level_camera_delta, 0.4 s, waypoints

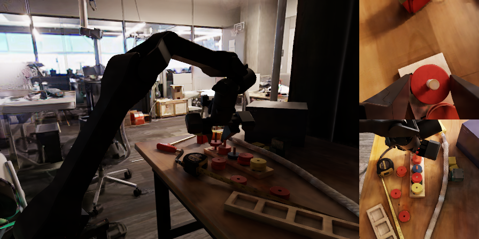R 103 207 658, -8 87 48, 99 1 14, 34. Camera 249, 0 21 98, 100 2 0

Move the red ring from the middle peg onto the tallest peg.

R500512500500500500497
